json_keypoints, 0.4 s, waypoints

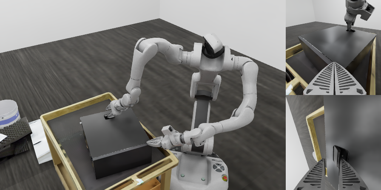R 181 -663 216, -35 -62 -71, 62 42 -67, 45. L 394 -322 197, -17 -85 -50, -98 19 0, 0. Base. Head -53 44. Camera 1518 -111 1347, -81 -18 -56, -22 98 0
{"right": {"points": [222.4, -589.2, 300.3, 160.5, -676.8, 237.4, 200.6, -649.7, 193.9]}, "left": {"points": [414.3, -220.0, 257.0, 384.2, -320.2, 197.4, 403.8, -324.0, 197.3]}, "base": [0.0, 0.0, 0.000], "head": [-0.921, 0.774]}

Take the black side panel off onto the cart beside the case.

{"right": {"points": [226.8, -586.1, 288.7, 164.2, -673.4, 228.6, 195.7, -652.2, 189.6]}, "left": {"points": [414.9, -219.3, 254.6, 385.0, -319.3, 194.5, 404.7, -323.1, 194.4]}, "base": [-0.1, -0.1, 0.000]}
